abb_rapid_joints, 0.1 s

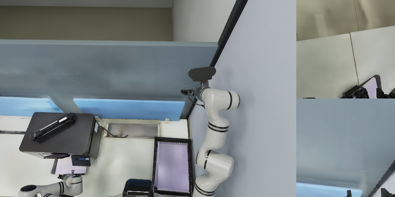R joints 123 57 -85 0 -144 -99 169, 520 -229 601, 61 8 -79, 15 -99 2, 62. L joints -12 -57 -19 -117 -16 80 -63, 150 532 74, 13 61 -78, 17 76 63, 22. Camera 75 -43 1294, 49 2 -87, 3 -100 -1
T_ROB_R: MoveAbsJ [123.0,56.5,-84.8,-0.5,-144.2,-99.2,169.2], vmax, fine, tool0;
T_ROB_R: g_MoveTo 62.0;
T_ROB_L: MoveAbsJ [-11.8,-57.3,-18.9,-117.4,-16.0,80.1,-63.0], vmax, fine, tool0;
T_ROB_L: g_MoveTo 21.8;

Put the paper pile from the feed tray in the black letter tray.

T_ROB_L: MoveAbsJ [-18.1,-84.4,-18.7,-112.7,-13.3,112.1,-68.6], vmax, fine, tool0;
T_ROB_L: g_MoveTo 22.0;
